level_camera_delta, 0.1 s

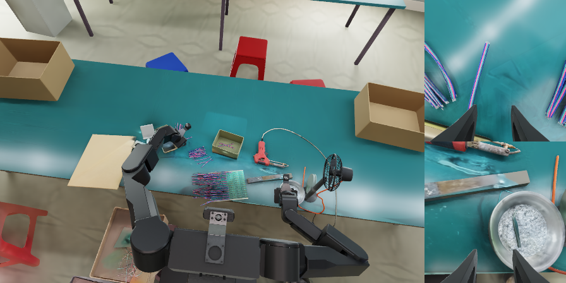R 379 1166 416, 17 82 55, 99 -14 -9, 35. L -142 1242 739, 29 93 23, 65 -2 -76, 34. Camera 1269, 2 86 52, 100 -2 0

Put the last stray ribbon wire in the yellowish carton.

R500500500500500500501 L498499501501500501501
